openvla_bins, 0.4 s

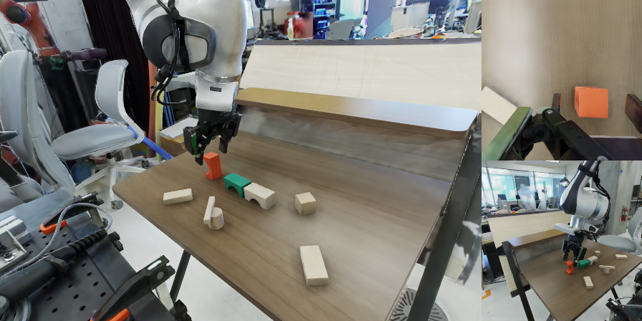R -71 -12 654, -14 75 64, 71 -38 59, 70. Camera 334, -10 -89 -45

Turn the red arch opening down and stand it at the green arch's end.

129 130 127 166 109 158 199
